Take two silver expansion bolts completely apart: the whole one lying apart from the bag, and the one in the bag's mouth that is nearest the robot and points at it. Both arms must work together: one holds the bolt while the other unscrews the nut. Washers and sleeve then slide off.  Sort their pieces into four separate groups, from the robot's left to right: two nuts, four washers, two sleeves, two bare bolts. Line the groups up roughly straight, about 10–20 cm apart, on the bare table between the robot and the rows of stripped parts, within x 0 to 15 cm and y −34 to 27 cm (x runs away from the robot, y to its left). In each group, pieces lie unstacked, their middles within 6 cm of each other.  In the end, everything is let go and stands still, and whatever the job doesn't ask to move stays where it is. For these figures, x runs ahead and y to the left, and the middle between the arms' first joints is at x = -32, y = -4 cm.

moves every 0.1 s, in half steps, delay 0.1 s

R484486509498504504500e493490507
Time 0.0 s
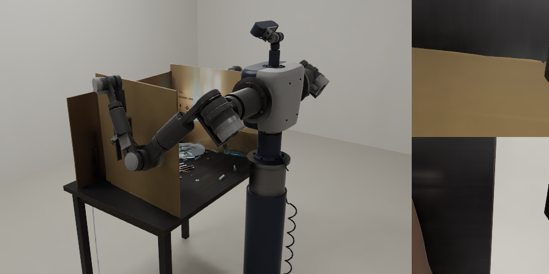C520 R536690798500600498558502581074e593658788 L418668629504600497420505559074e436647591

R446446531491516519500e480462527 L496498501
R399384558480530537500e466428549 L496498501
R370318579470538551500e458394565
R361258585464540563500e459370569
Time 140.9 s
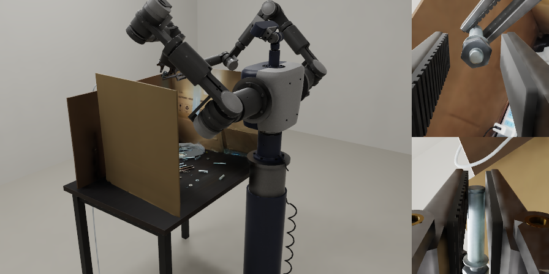C520 R447598735410523463538582458010e578519759 L451590724474553580589546499030e448528580

hold
L500500500500500500495
L500500500500500500495
L500500500500500500492
L500500500500500500492
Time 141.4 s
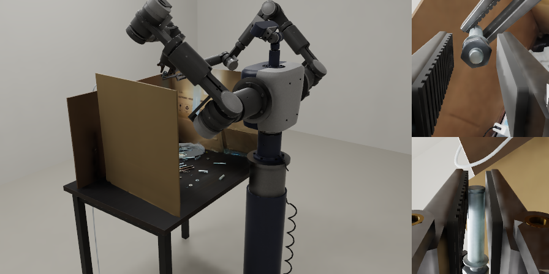C520 R447598735410523463538582458010e578519759 L451590724474553580589546499024e448528580

L500500500500500500492
L500500500500500500492
L500500500500500500492
L500500500500500500495
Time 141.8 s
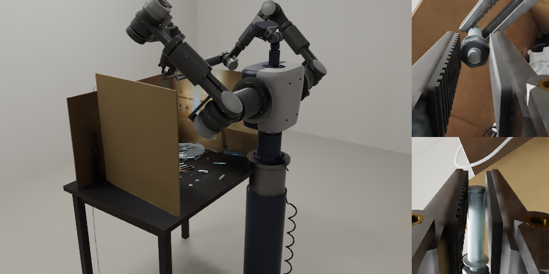C520 R447598735410523463538582458010e578519759 L451590724474554580589546498017e448528580

L500500500500500500495
L500500500512476465506
L500500500524452426500
L500500500526448420500
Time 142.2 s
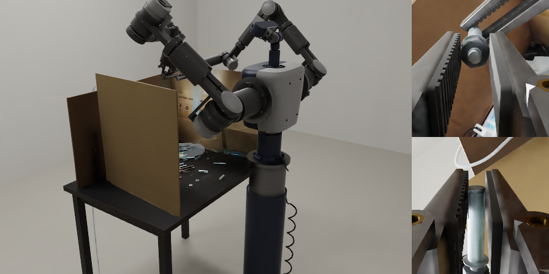C520 R447598735410523463539582458010e578519759 L451590724474553580596526514016e448528580

L500500500526448423500
L500500500526448423500
L500500500526448420500
L500500500526448420500
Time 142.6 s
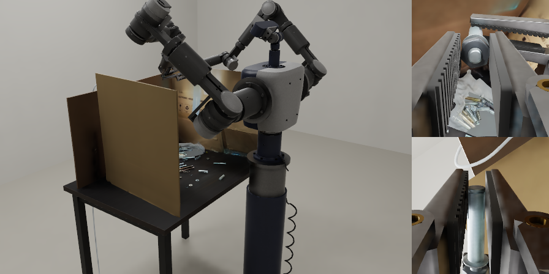C520 R447598735410523463539582458010e578519759 L451590724473553580577462551016e447529580

L500500500524448421500
L502500499526448423500
L502500499527448421500
L500500500526450420500
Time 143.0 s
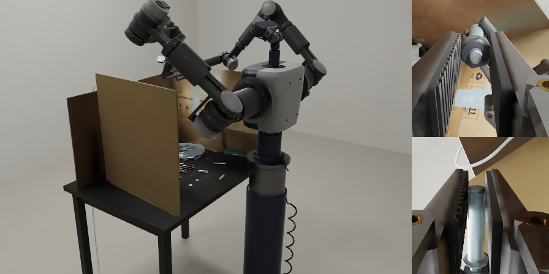C520 R447598735410523463538582458010e578519759 L451590724473553580513419558016e446530580

L500500500526448420500
L500500500526448420500e503498500
L501500502526450423500
L500500500526448423500
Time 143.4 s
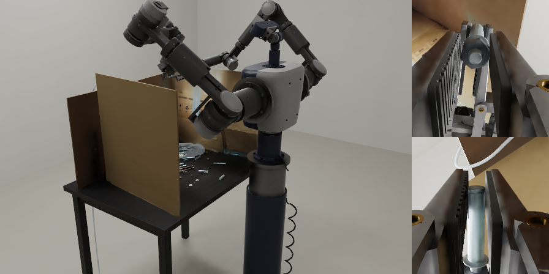C520 R447598735410523463539582458010e578519759 L451590724474553581441425530016e445531580

L502500499524448421500
L502500499524448421500
L500500500526448420500
L501500502527448421500
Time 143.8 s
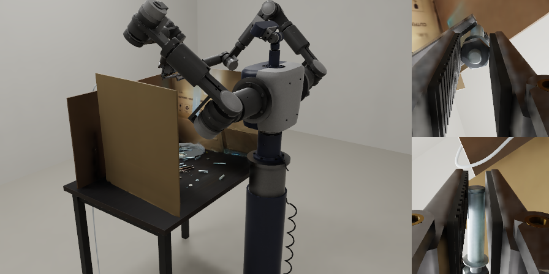C520 R447598735410523463538582458010e578519759 L451590724473554580404475485016e445531580

L500500500527448421500
L502500499526450423500
L500500500524448421500
L500500500526448420500
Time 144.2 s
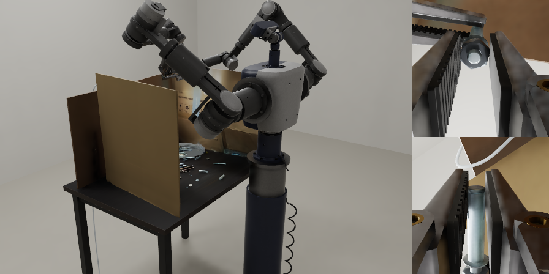C520 R447598735410523463538582458010e578519759 L451590724473553580424540448016e444532581

L501500502526448420500
L500500500526448420500
L500500500527448421500
L500500500526448420500
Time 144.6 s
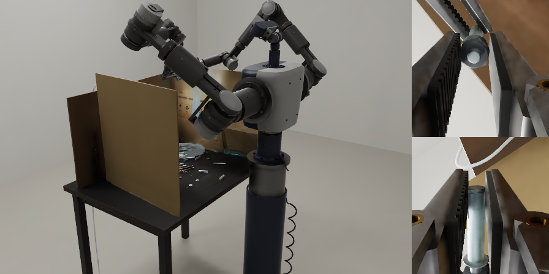C520 R447598735410523463538582458010e578519759 L451590724473553580489581443016e442534581

L502500499524450421500
L500500500514472458500
L500500500503496493500
hold
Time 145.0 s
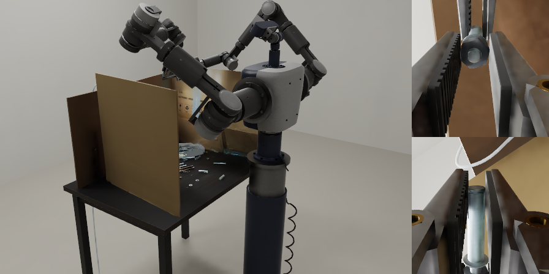C520 R447598735410523463538582458010e578519759 L451590724474553580539582458016e441535581

hold
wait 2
L500500500500500500515
L500500500500500500515
L500500500500500500512
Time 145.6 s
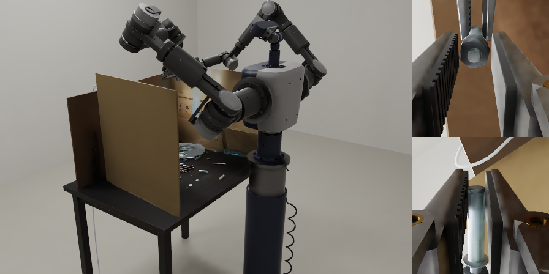C520 R447598735410523463538582458010e578519759 L451590724474553580539582458024e441536581

hold
hold
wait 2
L500500500488524538500
L500500500476548574500
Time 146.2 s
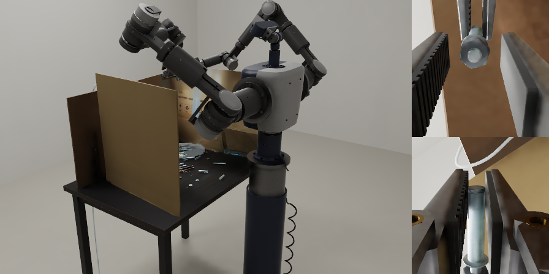C520 R447598735410523463538582458010e578519759 L451590724474553580532583455030e441535581

L500500500474552580500
L497500500474552580500
L500500500474552580500
L500498500474552580500
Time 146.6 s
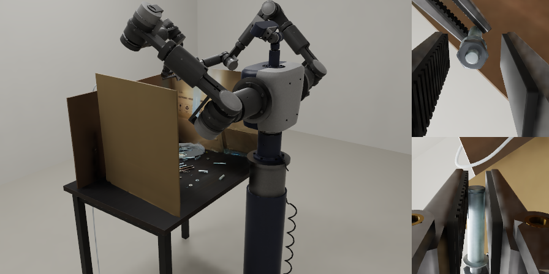C520 R447598735410523463538582458010e578519759 L451590724474553580459569441030e442534581

L500498500474552580500
L498498501476552579500
L500498500476552579500
L499500498474550577500
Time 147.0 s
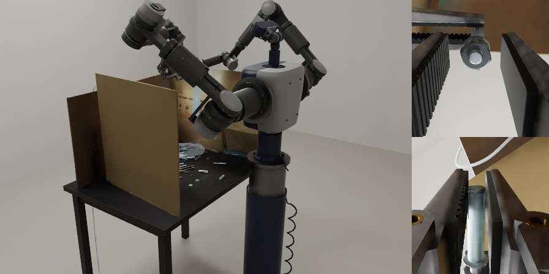C520 R447598735410523463538582458010e578519759 L451590724474553581409514461030e444532580

L500500500474552580500
L500498500474552580500
L500498500474552580500
L500498500474552580500
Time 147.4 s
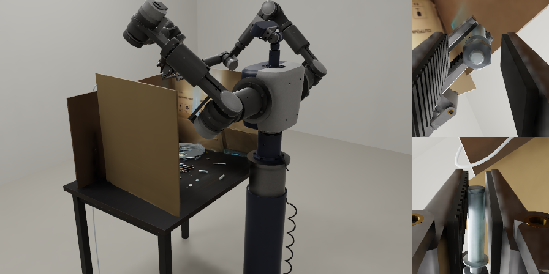C520 R447598735410523463538582458010e578519759 L451590724474553580413451504030e445531580

L500500500476552579500
L500498500474552580500
L498500501474552580500
L501498502474552580500
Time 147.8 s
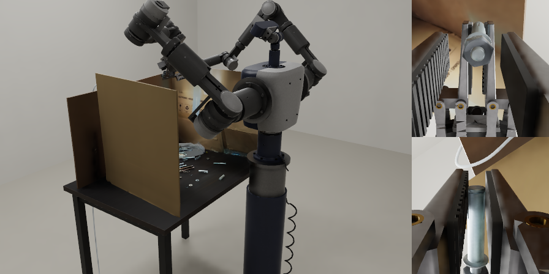C520 R447598735410523463538582458010e578519759 L451590724474553581469416545030e446530580

L499500498473552579500
L500498500474552580500
L498498501476552579500
L500500500476552579500
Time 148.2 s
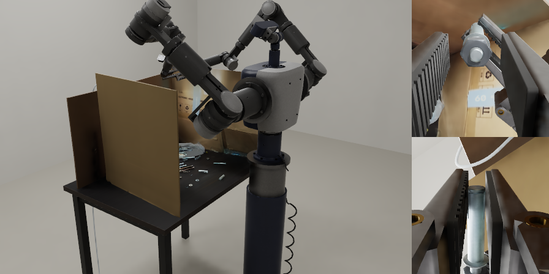C520 R447598735410523463538582458010e578519759 L451590724474553580543432559030e447529580

L500500500474552580500
L500498500473552579500
L500498500474552580500
L500500500476552579500
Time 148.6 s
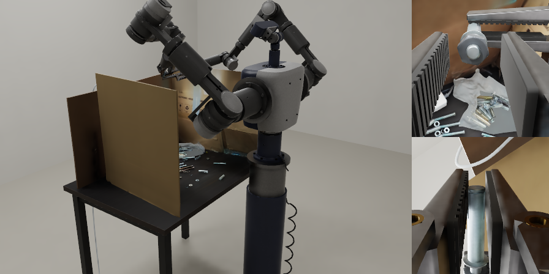C520 R447598735410523463538582458010e578519759 L451590724474554580592488538030e448528580

L500500500474552580500
L500500500474552580500
L500498500486528542500
L500498500499504506500
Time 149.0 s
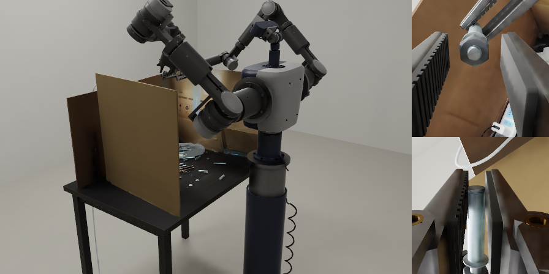C520 R447598735410523463538582458010e578519759 L451590724474554580589546498030e448528580

hold
hold
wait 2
L498500501500500500495
L498500501500500500495
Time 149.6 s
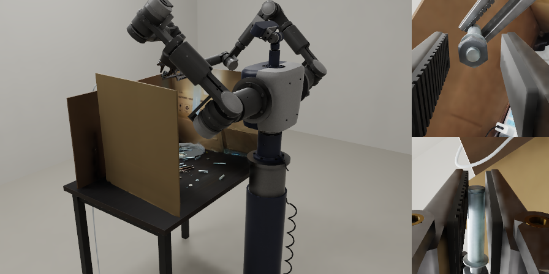C520 R447598735410523463538582458010e578519759 L451590724474553580588547497030e448528580

L498500501500500500492
L500500500500500500492
L500500500510476463492
L501500502524452426492
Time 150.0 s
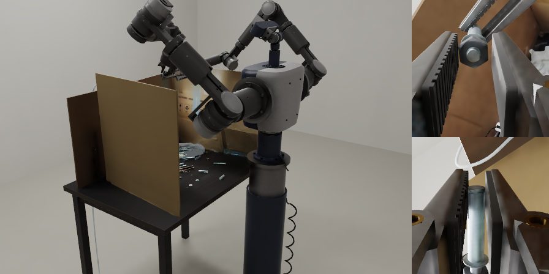C520 R447598735410523463538582458010e578519759 L451590724474553580591542502018e448528580

L500500500527448421493
L500500500526448420493
L500502500524448421495
L500500500524448421506
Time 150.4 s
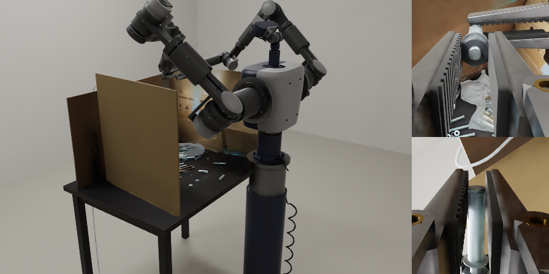C520 R447598735410523463538582458010e578519759 L451590724473553580587478543015e448528580

L501500502527448421500
L500500500527448421500
L500500500524450421500
L500500500526448420500
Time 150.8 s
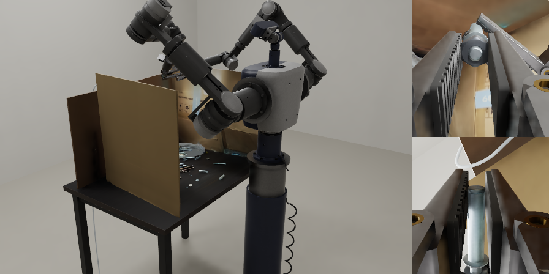C520 R447598735410523463538582458010e578519759 L451590724473553580533427559015e448528580

L500500500526448420500e506494498
L500500500524448421500e506494498
L497498500524446421500
L501500502527448421500
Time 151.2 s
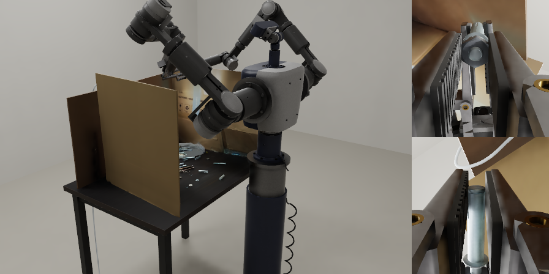C520 R447598735410523463539582458010e578519759 L451590724474554580458419541015e448528580

L500500500527448421500
L499500498526448420500
L500498500526448420500
L500500500526448420500
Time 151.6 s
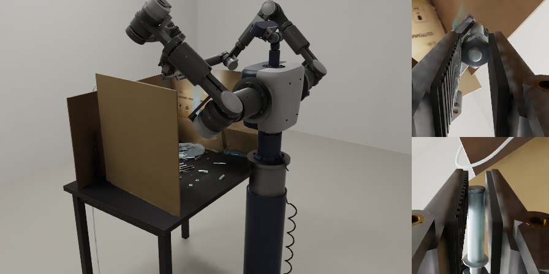C520 R447598735410523463538582458010e578519759 L451589724473553580409459497015e447529580

L500500500524448421500
L500500500526448423500
L500500500527448421500
L500500500526450420500
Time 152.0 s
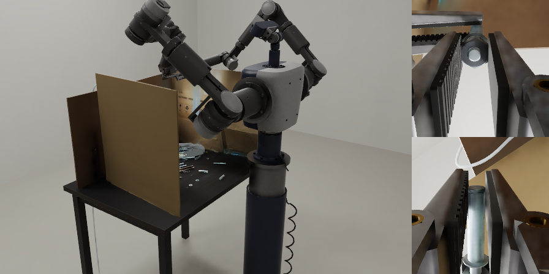C520 R447598735410523463538582458010e578519759 L451589724473553580414524455015e447529580

L500500500526448420500
L500500500524448421500
L501500502524448421500
L498500501526448420500
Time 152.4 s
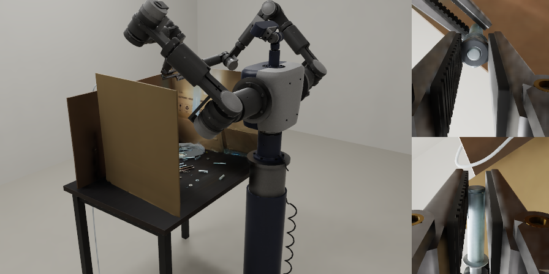C520 R447598735410523463538582458010e578519759 L451590724473554580469574440015e446530580

L500500500527448421500
L500500500526448420500e500500500
L501500502514472458500
L498500501501496494500
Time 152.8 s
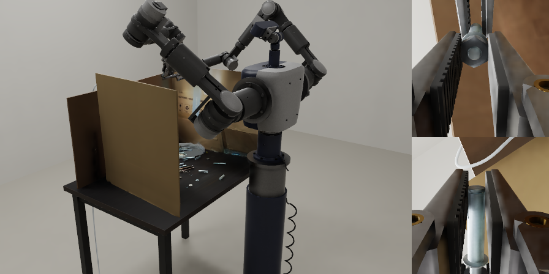C520 R447598735410523463538582458010e578519759 L451590724474553580537583457015e445531580

hold
hold
hold
hold
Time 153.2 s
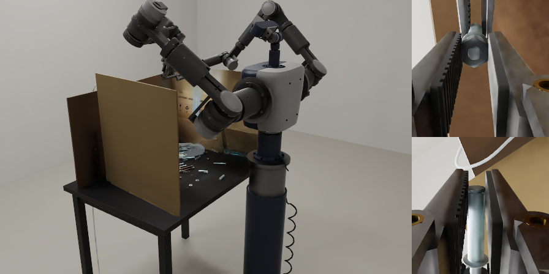C520 R447598735410523463538582458010e578519759 L451590724474554580538582458015e445531580

L502500499500500500517
L499500498500500500517
L500500500500500500512
hold
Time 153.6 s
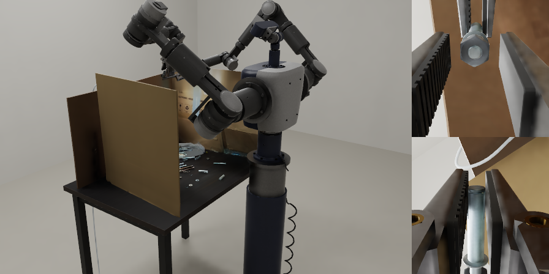C520 R447598735410523463538582458010e578519759 L451590724474554580538582458029e445531580

hold
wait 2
L500500500490524537500
L500500500476548574500
L500500500474552580500
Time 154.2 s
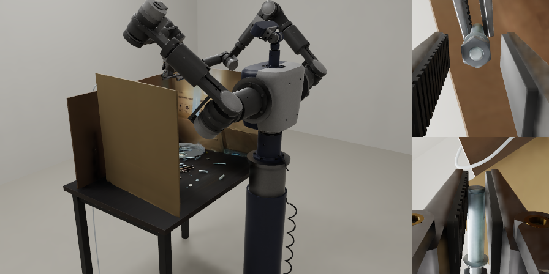C520 R447598735410523463538582458010e578519759 L451590724474553580514585449030e445531580

L500500500476552579500
L500500500474552580500
L500500500473550579500
L500500500474550577500
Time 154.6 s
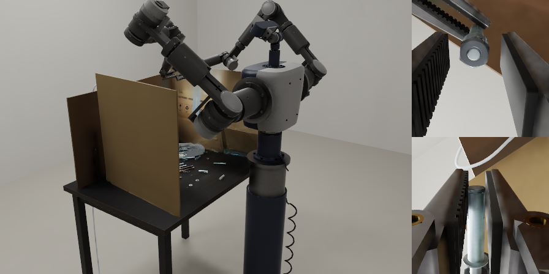C520 R447598735410523463538582458010e578519759 L451590724474553580442558443030e446530580

L500498500476552579500
L500500500474552580500
L500500500474552580500
L500500500474552580500
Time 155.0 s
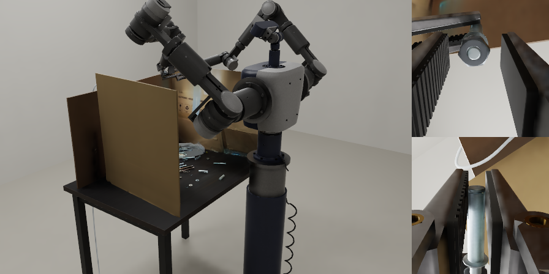C520 R447598735410523463538582458010e578519759 L451590724473553580405497470030e447529580

L499500498474552580500
L500500500473552579500
L500500500473552579500
L500498500476552579500
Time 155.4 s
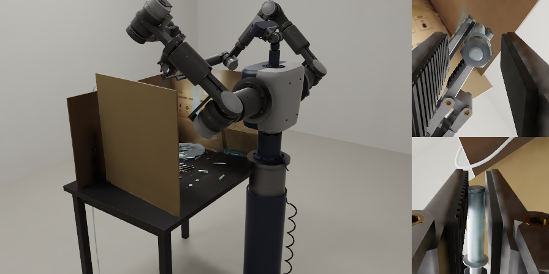C520 R447598735410523463538582458010e578519759 L451590724474554580423438516030e448528580

L500498500476552579500
L500500500474552577500
L500500500474552580500
L499500498474552580500
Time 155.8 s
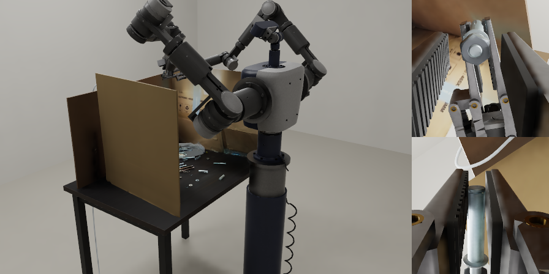C520 R447598735410523463538582458010e578519759 L451589724474553580488415552030e448528580

L500500500474552580500
L498500501474550577500
L500500500473552579500
L500500500474552580500
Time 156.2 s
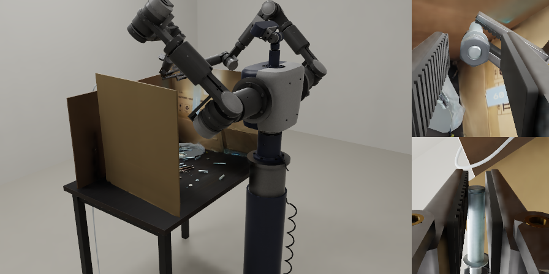C520 R447598735410523463538582458010e578519759 L451590724474554580560444557030e449527580

L500500500476552579500
L500500500476552579500
L499500498474552580500
L499500498473552579500
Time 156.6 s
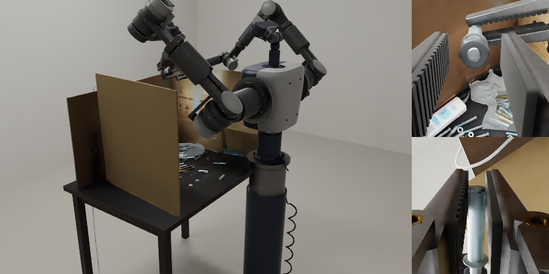C520 R447598735410523463538582458010e578519759 L451590724474553580596505528030e449527580

L500498500474552577500
L500500500486528542500
L500500500497504507500
hold
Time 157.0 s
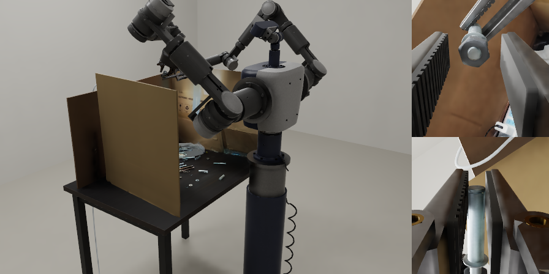C520 R447598735410523463538582458010e578519759 L451590724474554580588547497030e449527579

hold
L500500500500500500495
L500502503500500500495
L500500503500500500492
L500500500500500500492
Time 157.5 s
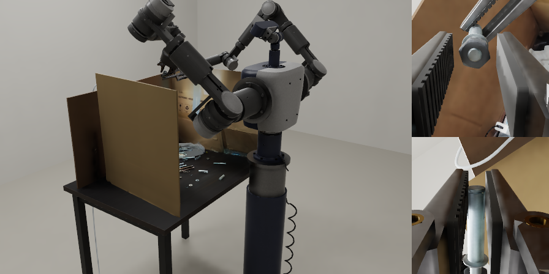C520 R447598735410523463538582458010e578519759 L451589724474554580588547497024e449527580

L500500500513476463492
L500500500524452426492
L500500500524448421492
L500500500527448421493
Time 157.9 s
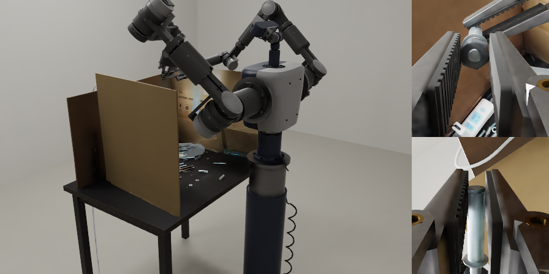C520 R447598735410523463539582458010e578519759 L451589724474554580596511524016e449527580

L500500500527448421495
L499500498524448421495
L500500500526448420506
L500500500526448420500
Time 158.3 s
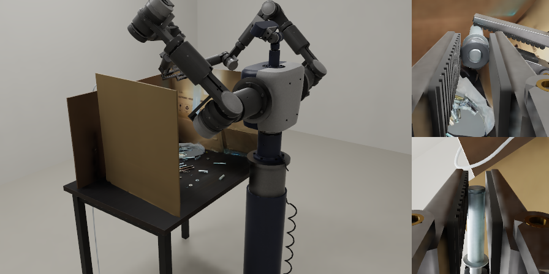C520 R447598735410523463539582458010e578519759 L451589724473553580565448556016e449527580

L502500499526448420500
L500500500526448420500e506494501
L500500500524448421500
L500500500526448423500
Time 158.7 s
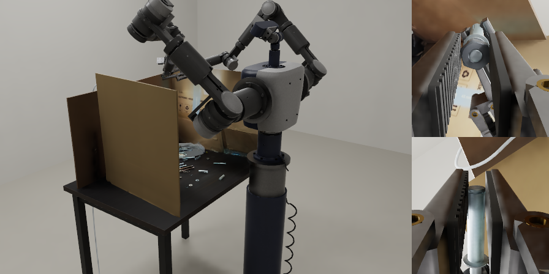C520 R447598736410523463538582458010e578519759 L451590724474553580494416554016e449527579

L501500502527448421500
L500500500526448420500
L500500500526448420500
L500498500526448420500
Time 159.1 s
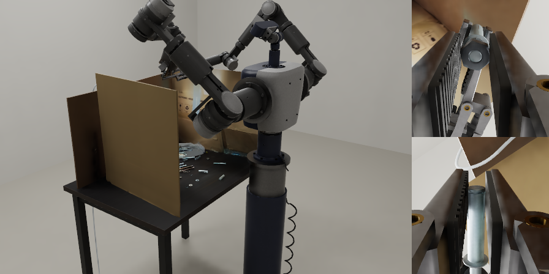C520 R447598736410523463538582458010e578519759 L451590724473553580428434520016e449527579

L502498499526448420500
L500500500526448420500
L500500500526448423500
L500498500526448423500
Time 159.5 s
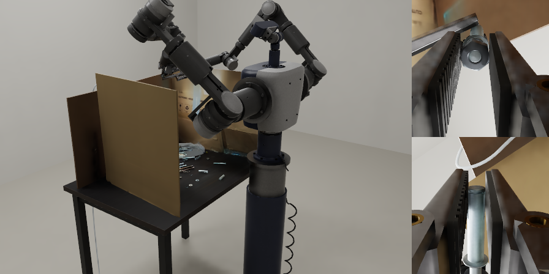C520 R447598736410523463538582458010e578519759 L451590724473553580404492474016e449527579

L500498500526448420500
L500500500526448420500
L500500500526448420500
L500500500527448421500
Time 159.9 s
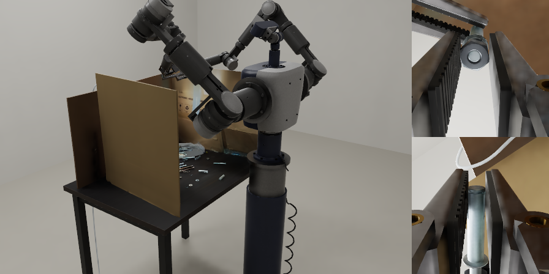C520 R447598736410523463538582458010e578519759 L451589724473553580438554443016e449527579

L500500500527448421500
L500500500524448421500
L500498500524448421500
L500498500527448421500
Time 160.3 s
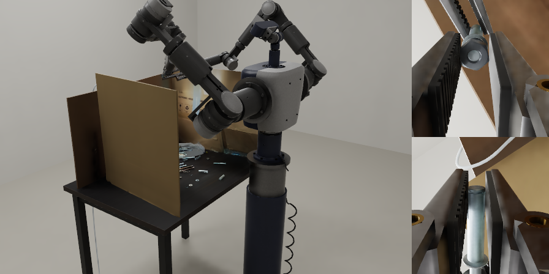C520 R447598735410523463538582458010e578519759 L451589724473553580508584447016e448528579

L500500500514472458500
L500502500503496493500
hold
hold
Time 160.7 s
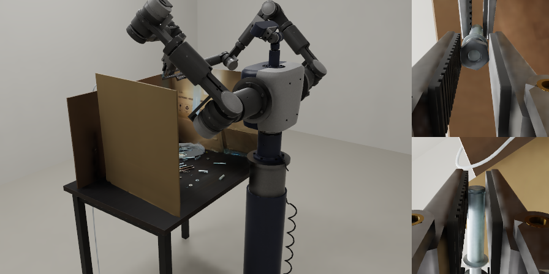C520 R447598735410523463538582458010e578519759 L451589724473553580539582459016e448528580

hold
hold
L498500501500500500515
L500500500500500500515
L500500500500500500512
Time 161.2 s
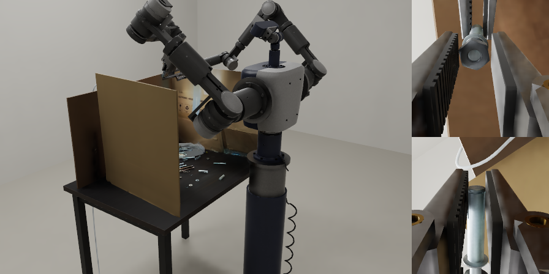C520 R447598735410523463538582458010e578519759 L451589724473553580539582459023e448528579

hold
hold
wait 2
L500500500487524537500
L500500500475548575500
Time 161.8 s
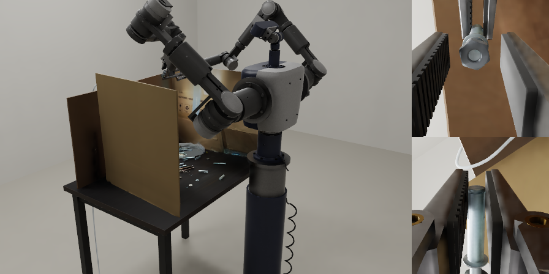C520 R447598735410523463538582458010e578519759 L451589724473553580532584456030e448528580

L500498500474552580500
L500500500474554580500
L500500500474552580500
L499502498474552580500
